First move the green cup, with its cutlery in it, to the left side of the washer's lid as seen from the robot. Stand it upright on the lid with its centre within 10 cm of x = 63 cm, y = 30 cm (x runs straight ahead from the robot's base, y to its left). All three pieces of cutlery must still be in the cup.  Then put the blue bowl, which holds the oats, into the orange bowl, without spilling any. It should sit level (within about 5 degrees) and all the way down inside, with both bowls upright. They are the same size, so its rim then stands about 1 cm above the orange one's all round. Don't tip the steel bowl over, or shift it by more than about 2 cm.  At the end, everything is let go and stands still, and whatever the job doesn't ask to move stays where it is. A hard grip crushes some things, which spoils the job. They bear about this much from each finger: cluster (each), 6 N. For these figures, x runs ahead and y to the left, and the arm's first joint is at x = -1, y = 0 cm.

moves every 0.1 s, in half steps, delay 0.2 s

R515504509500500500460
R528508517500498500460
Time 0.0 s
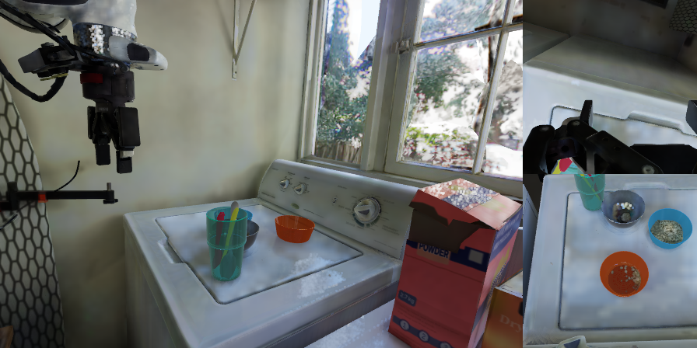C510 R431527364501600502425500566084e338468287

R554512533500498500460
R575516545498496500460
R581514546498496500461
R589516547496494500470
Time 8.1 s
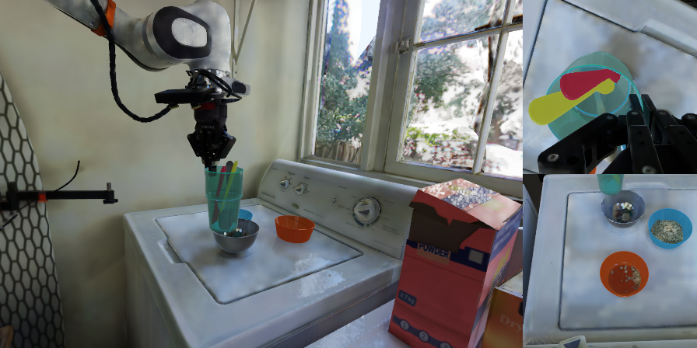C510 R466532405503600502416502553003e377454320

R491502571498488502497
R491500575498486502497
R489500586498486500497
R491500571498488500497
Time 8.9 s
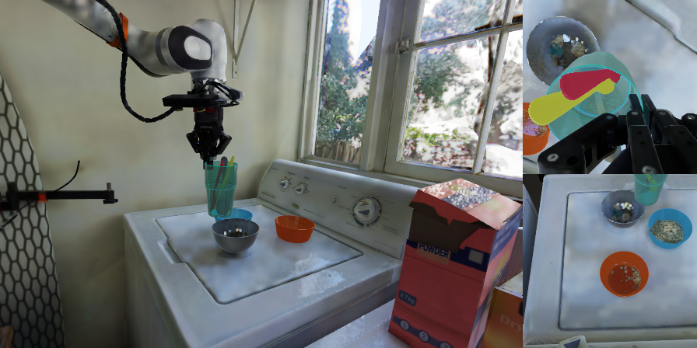C510 R460532428502600502409501541003e386456332

R497500573496486498497
R499502574496486498497
R498500585496484496497
R503500568496486496497
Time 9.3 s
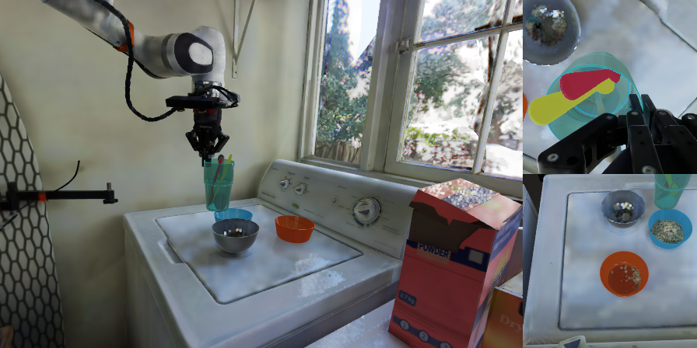C510 R456532440501600503406500535003e390459338

R501502572496486496497
R501502574496484496497
R500500584495482494497
R505500570495486494497
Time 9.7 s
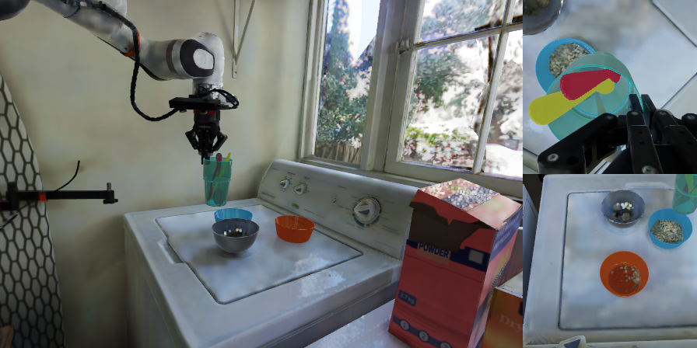C510 R453532452500600503404499529003e394462346

R503506574495484494497
R504510578496482496497
R501514586496480496497
R502536582495482494497
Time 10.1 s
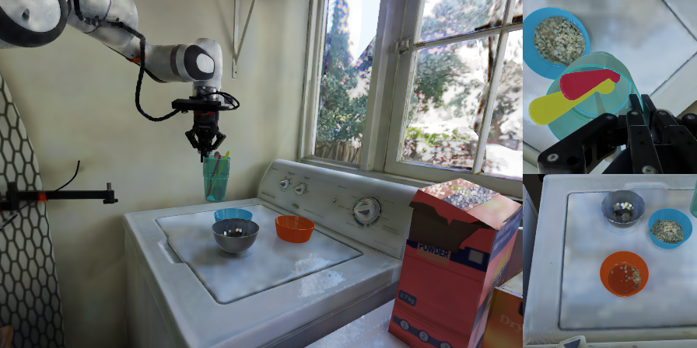C510 R450532463500600502403499522003e397467354

R507556574495484494497
R513552549497488494497
R517554528498490496497
R522550516499494494497
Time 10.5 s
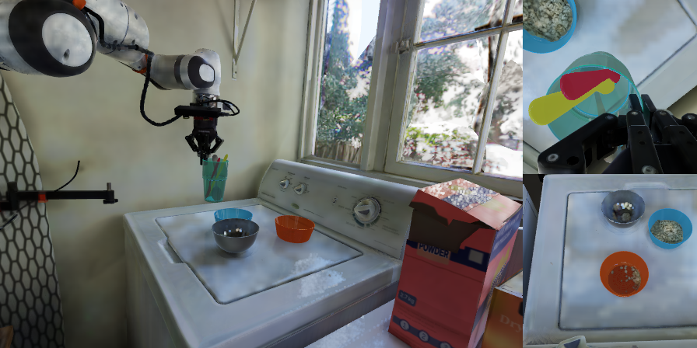C510 R447538474499600501401499516003e400474363

R521544510501494494497
R521540508501494492497
R519536504501494492497
R518534500501494492497
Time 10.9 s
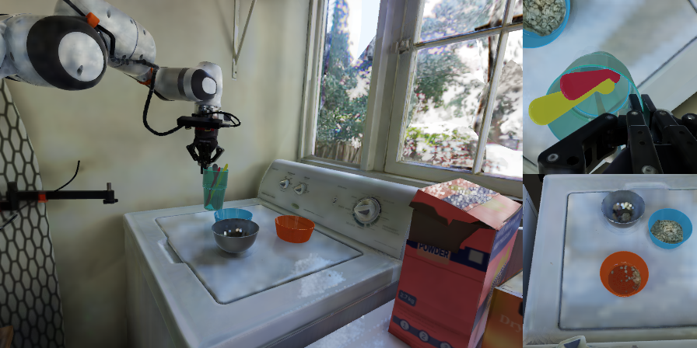C510 R447545477498600499401498516003e402478366

R516530498501494492497
R516528496501494492497
R516522494501494492497
R516522494501494492497
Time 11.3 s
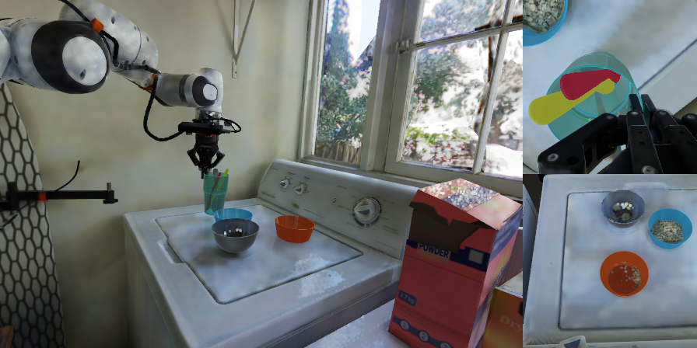C510 R448549477498600499401498515003e403479367

R516524494501494492497
R518524494501494492497
R518520494501494492532
R518518494501494492532
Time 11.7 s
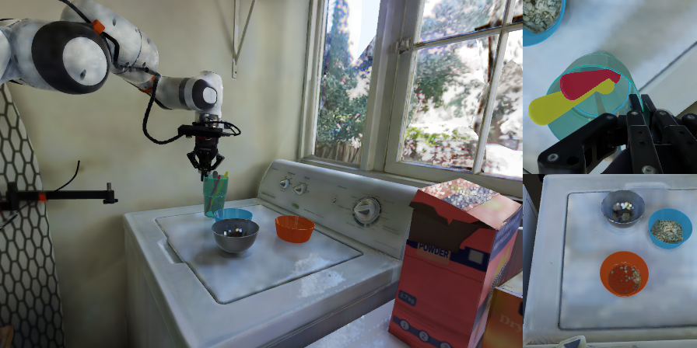C510 R447551478498600499401498515003e403479367

R517518492501494492530
R517516492501494492521
R513512491501496494513
R509504491500496496505
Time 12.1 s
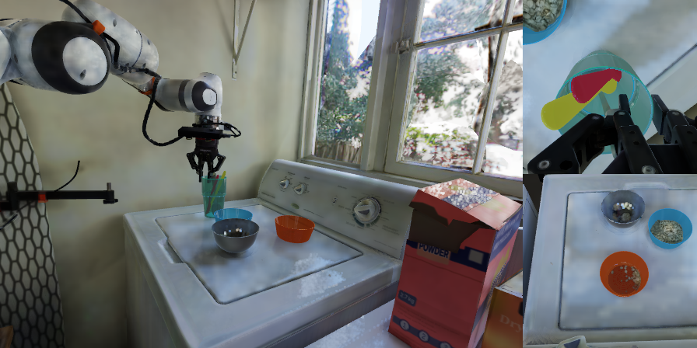C510 R448553478499600500401499515026e403479367

R503496490
R501490492
R499490494
R500494496
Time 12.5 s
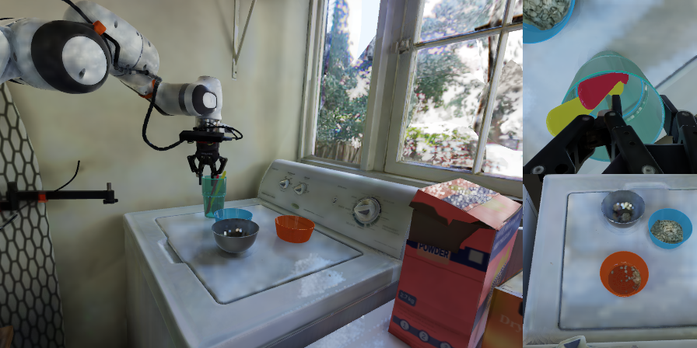C510 R450555477501600500401501513035e403478367

hold
hold
R500504502
R500504504
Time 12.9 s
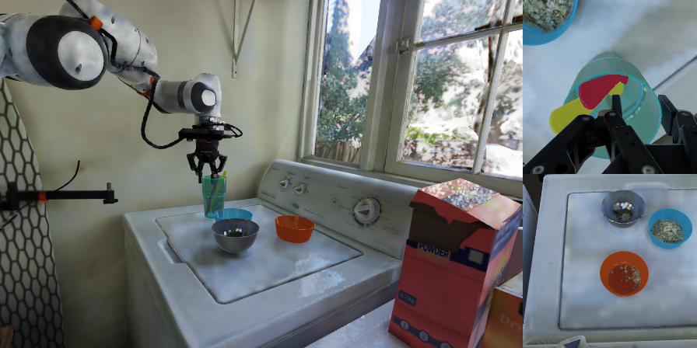C510 R450553477502600500401502512035e402477366

R500502504
R500502504
R500502504
R500502504
R500502504
R500502504
R500502504
R500502504
R500502504
R500500504
R500500504
R500498504
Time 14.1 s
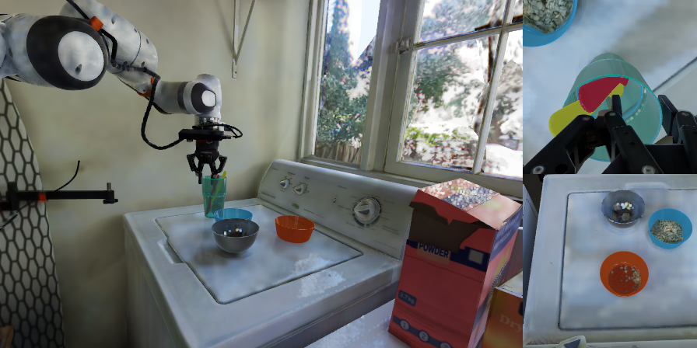C510 R450554476502600499401502512035e402477366

R500498504
R500498504
R500498504
hold
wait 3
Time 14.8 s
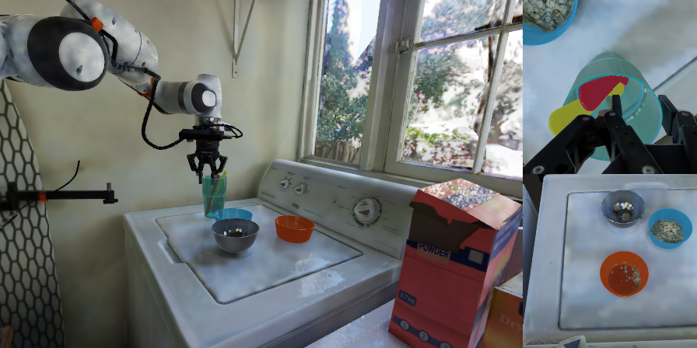C510 R450554477502600500401502512035e402478366

hold
R498484500500500500490
R498468498500502500490
R497434494500502500492
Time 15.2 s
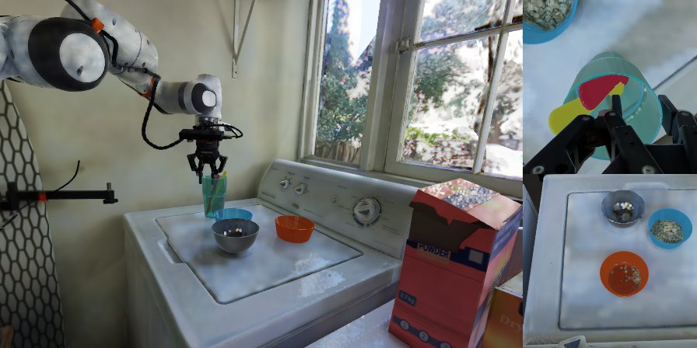C510 R450554477502600500401502512034e402478367

R497404488
R504418457497494492500
R513444428496486482500
R511472425494486481500
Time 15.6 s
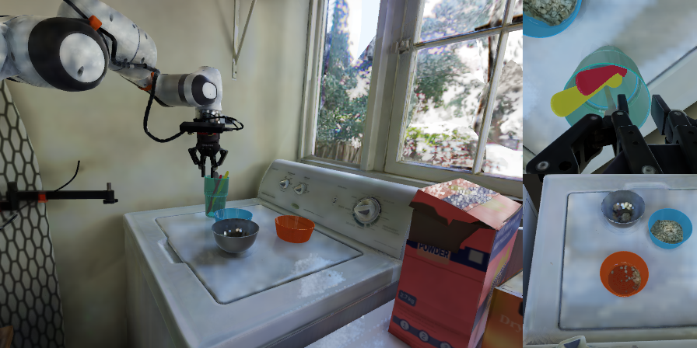C510 R451546478503600502401503513025e402477366

R513510408494486479500
R514534402496484476500
R516548398496484476500
R515558390496486478500
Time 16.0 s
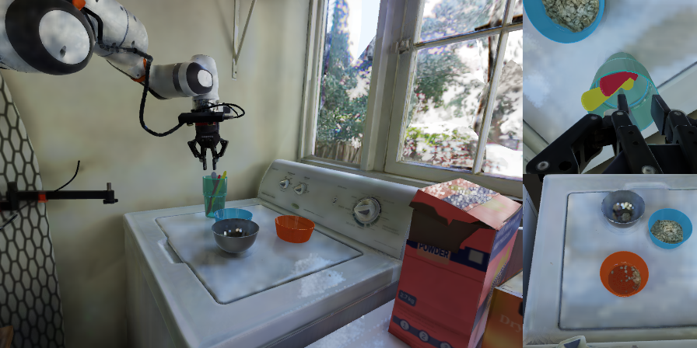C510 R453541472511599501401511507025e399472361

R513560388496488482500
R511558392497490486500
R504560401495492490500
R503572409493494493500
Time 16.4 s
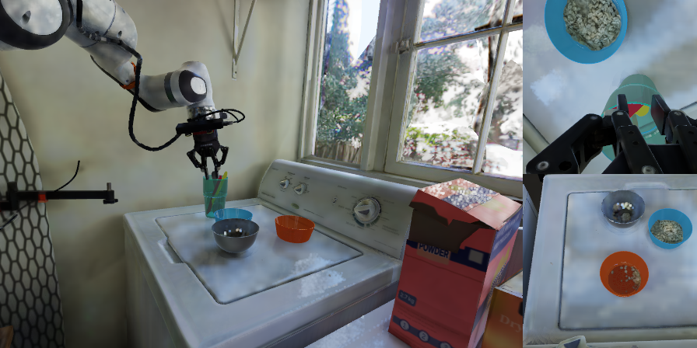C510 R457546464520598502402520501025e395466353

R502578419493494495500
R499580432493496495500
R500564444495496494500
R499536454499496494500
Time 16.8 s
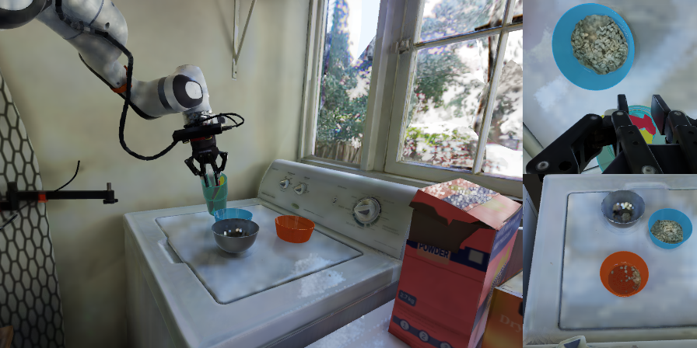C510 R459552454524597501403524499025e393462348

R500518462501496494500
R499506466
R498504464
R498504464
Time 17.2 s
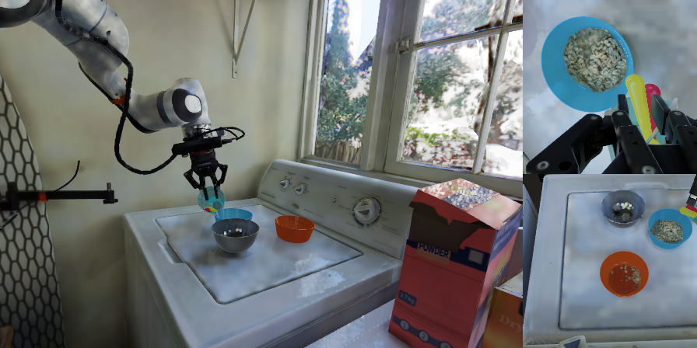C510 R460560451525597501403525497025e393462347

R500508462
R500508464499498494500
R499504468499498494500
R497500472
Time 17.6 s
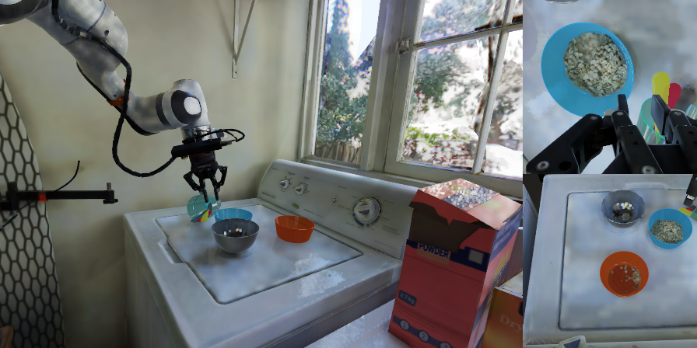C510 R460561449525597501403525497025e393462346

R495498474
R496496476
R496496476
R494498479
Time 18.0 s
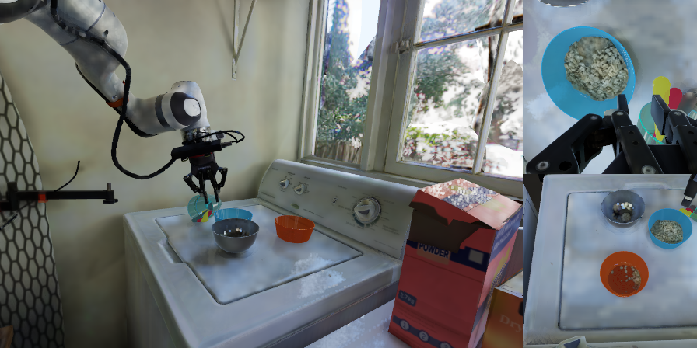C510 R460561448526597501404526496025e392462346

R494498482
R495500490
R498500498
R498502502
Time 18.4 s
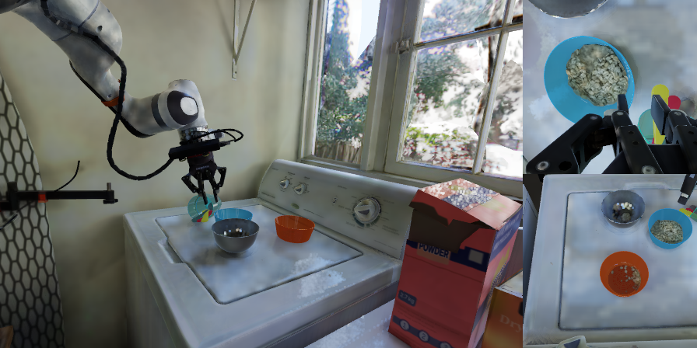C510 R460561445527596501404528495025e391460343

R501502506
R501502506
R503502506
R502502504
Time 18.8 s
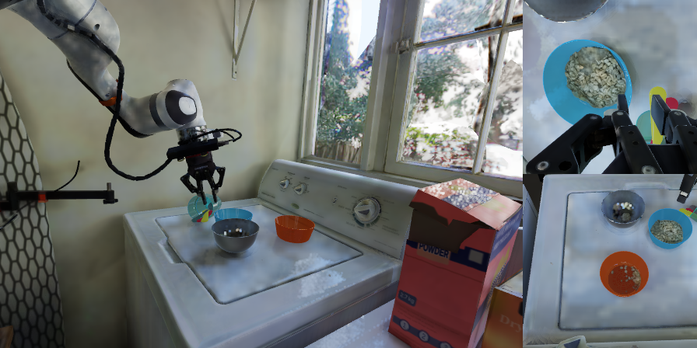C510 R459561445528596501404528496025e390460343

R502502504
R502502504
R502502504
R503502506
R503502506
R503502506
R503500506
R502500504
R502498504
hold
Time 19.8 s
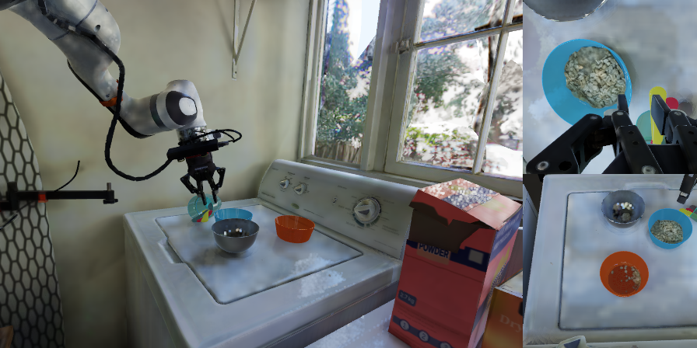C510 R459561445528596501404528496025e391460343

hold
hold
hold
hold
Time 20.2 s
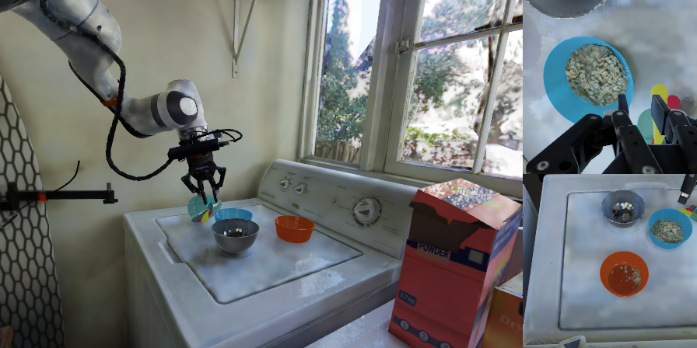C510 R460561446528596501404528496025e391460343

R498500498502502504500
R496498496507506507500
R492496497514514515500
R486492497522522522500
R482490498529528527500
R479486494533530529500
R475486488535532531500
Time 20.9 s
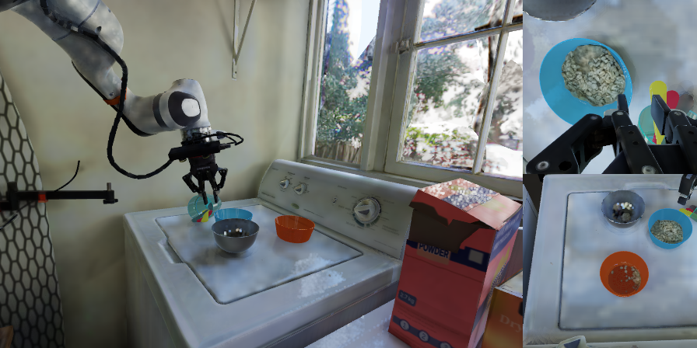C510 R460561446522597505402521505025e391460343

R472486485535532531500
R472486483535530531500
R472486481535530529500
R474486481535530529500
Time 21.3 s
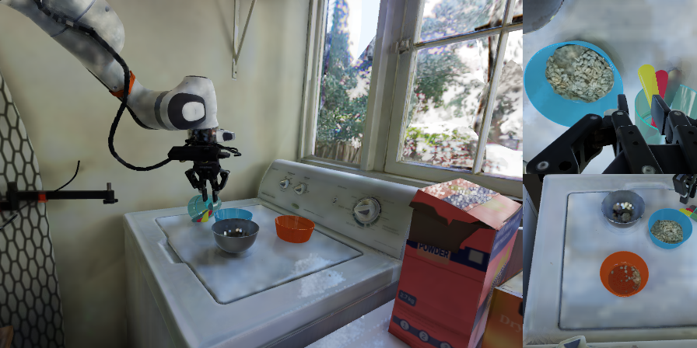C510 R458560448508598519403504524025e391459340

R476488480535530529500
R476488482535532529500
R478488482535532527500
R480490482535532527500
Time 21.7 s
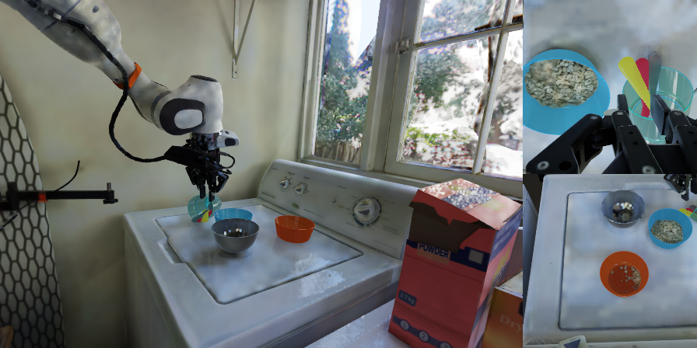C510 R456559448497594534410483539025e390458337

R480490482535532527500
R482490482535532527500
R484490482535532525500
R484490482535532525500
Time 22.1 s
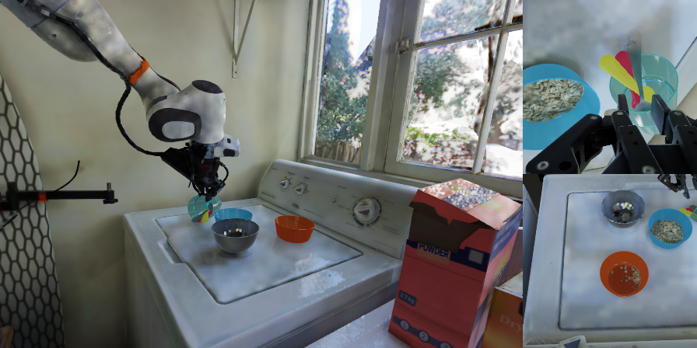C510 R454558449491587549420464548025e388457335

R484490483533534525500
R484492483533534525500
R484492485533534525500
R484492485533534525500
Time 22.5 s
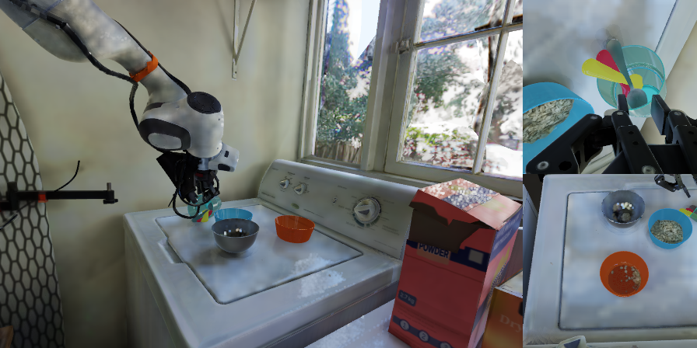C510 R452557450488574567439442553025e387457333

R485492487533534525500
R487492487533534525500
R485492489535534525500
R485492491535532527500
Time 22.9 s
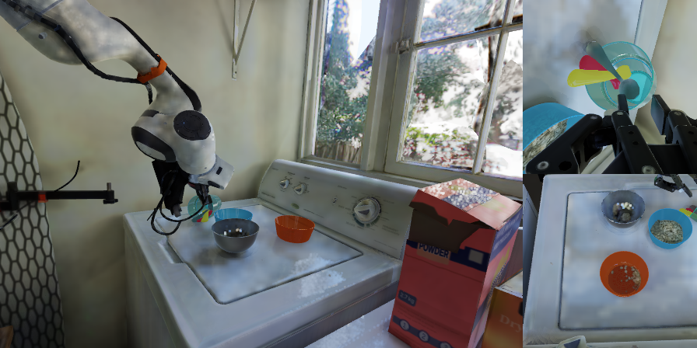C510 R451557451491560579459425552025e386456332

R481492494535532527500
R483492496537532526500
R486492497537532526500
R488494497533530525500
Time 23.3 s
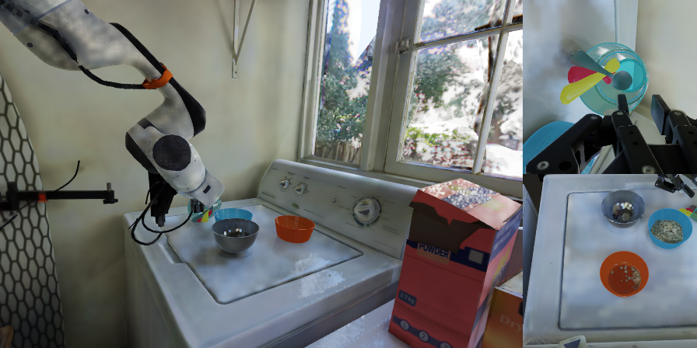C510 R451558452497548588477414546025e386456332

R492496497530528521500
R494498497524522516500
R496498496519516510500
R497498494513510505500
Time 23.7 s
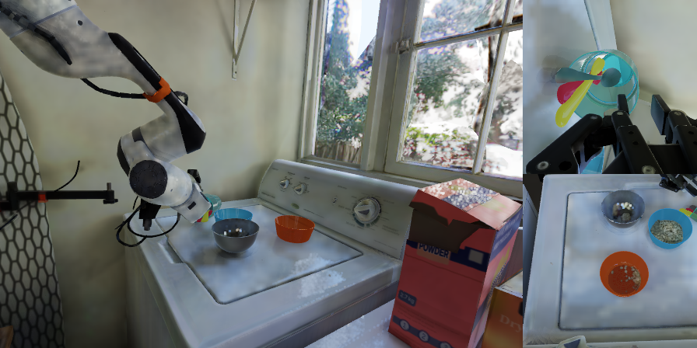C510 R449558453507532594498405532025e387456332

R499496494508506501500
R499496492506504497500
R499494492506504497500
R499494492506504497500
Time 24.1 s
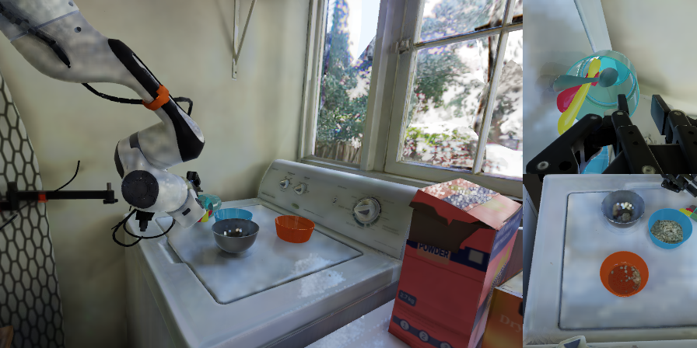C510 R449558453510528595504404528025e387457333

R497496492
R495496492
R495496494
R498494496
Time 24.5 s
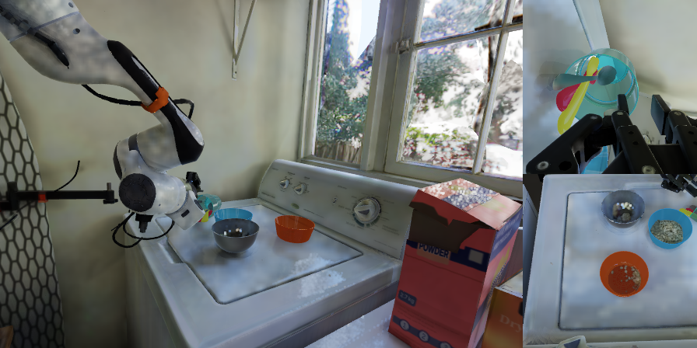C510 R449558453511527596503404526025e387457333

R498492496
R498492498
R498496498
hold
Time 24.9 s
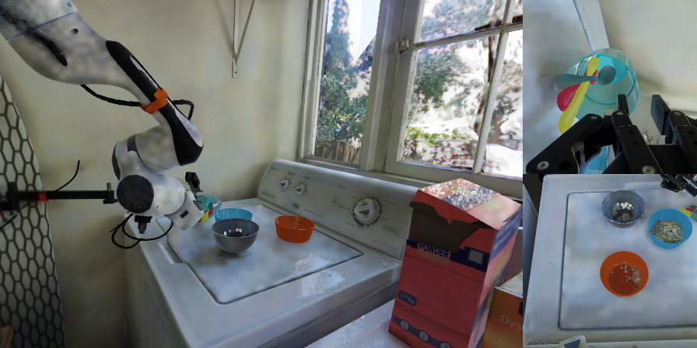C510 R449558453512526596503403526025e387457333

hold
hold
hold
hold
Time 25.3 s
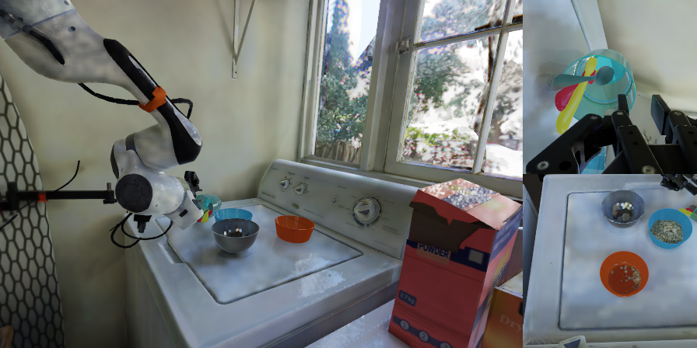C510 R449557452512526596503403525025e386456332

R504506516
R505508532
R507514552
R513520567500502500500
R515526567500502498476
R516530561498500498476
R517528545496500498479
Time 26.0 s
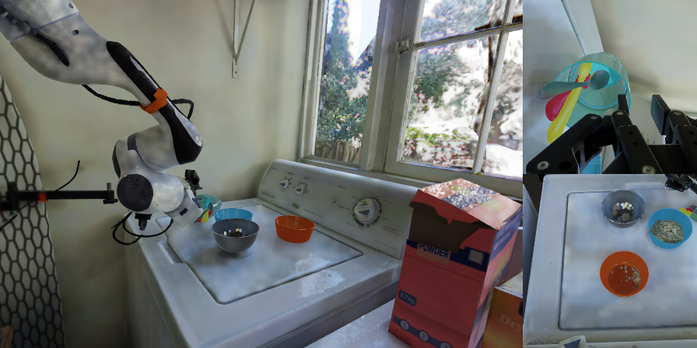C510 R448556456512524596503403524023e387457334

R515522533496500500487
R514516523
R512512519
R510512517
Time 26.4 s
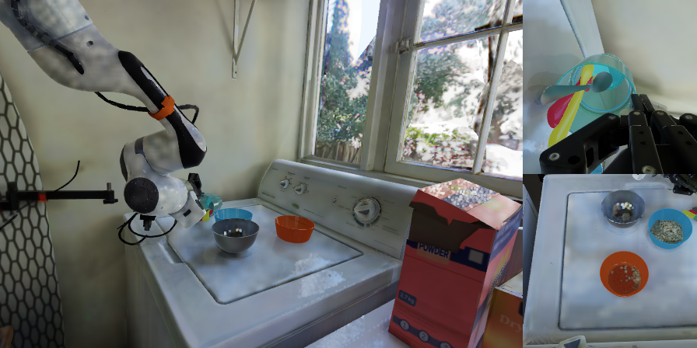C510 R449559461512524596503403523000e390458338

R510512515
R508500515492500501500
R507484513486500501500
R505462512482500502500
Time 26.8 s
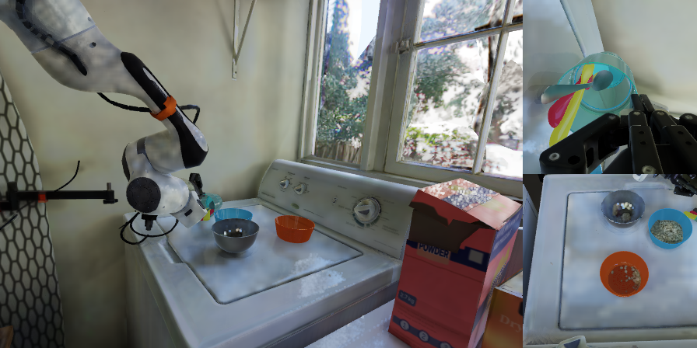C510 R449559462512524596503403524000e391459338

R501442510478500504500
R497434506474496505500
R494434505472496505500
R494440505466494505500
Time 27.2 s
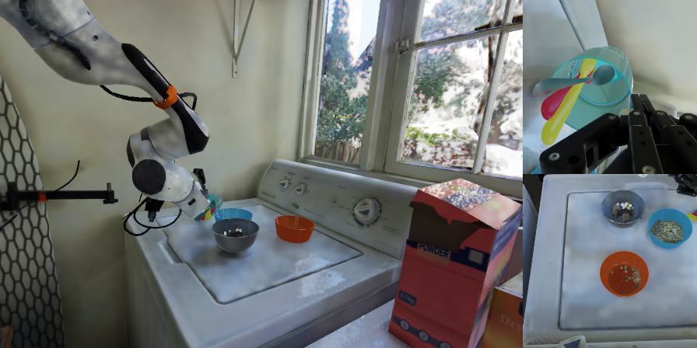C510 R451556465513533594504406533000e390459339

R497450506460492506500
R497458508460492506500
R499462510460494504500
R499472508468498503500
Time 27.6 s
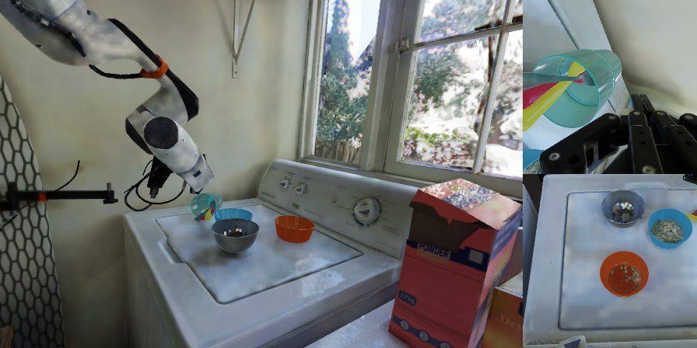C510 R451548467508549587503413549000e386457337

R498480502474500505500
R498490496484500504500
R499498492490502503500
R499500490
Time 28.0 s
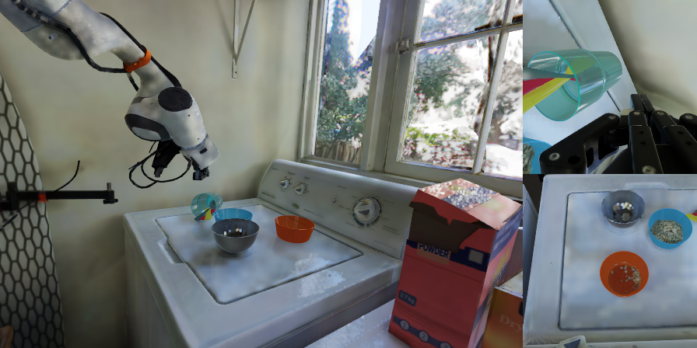C510 R451543469505562578502422562000e385457337

R499502488
R499502488
R499502488
R499502488
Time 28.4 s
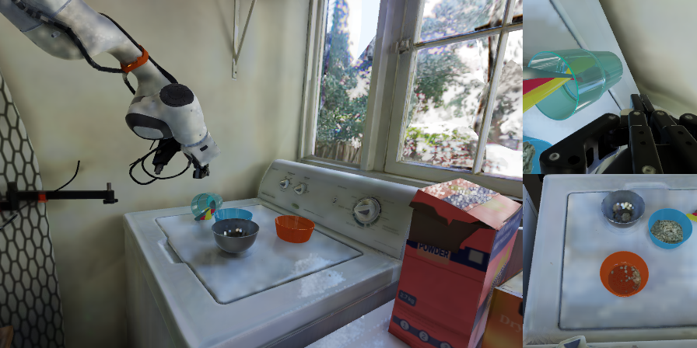C510 R451543469505563577503423563000e385457337

R499502488
R497502488
R497500490
R495500492
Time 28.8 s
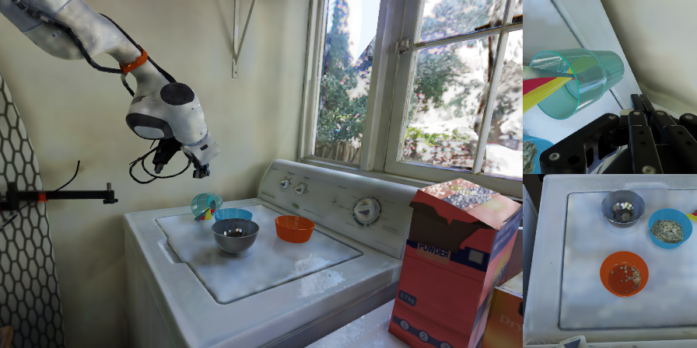C510 R451543469505564576504423564000e385457337

R495498494
R498498496
hold
hold
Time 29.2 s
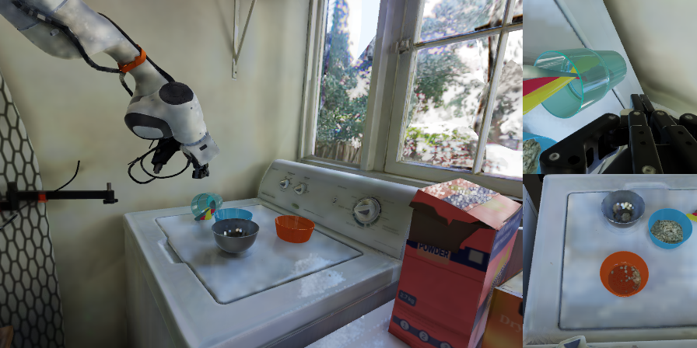C510 R451543468505565576504424565000e385457336

hold
hold
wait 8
R498508496506498499525
R499514490512500501525
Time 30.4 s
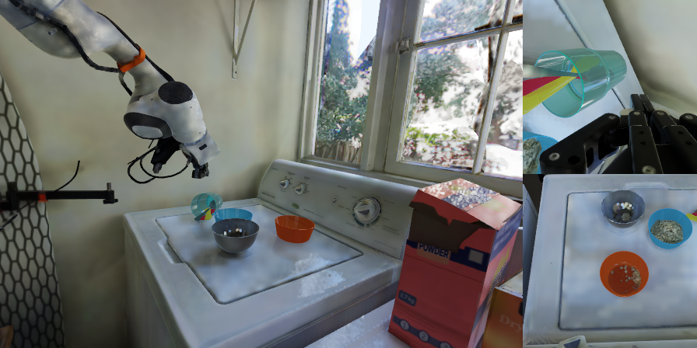C510 R451543468505565576504424565000e384457336

R498526478526500497522
R497536466536502496514
R498542458544502494505
R502540456545502491500
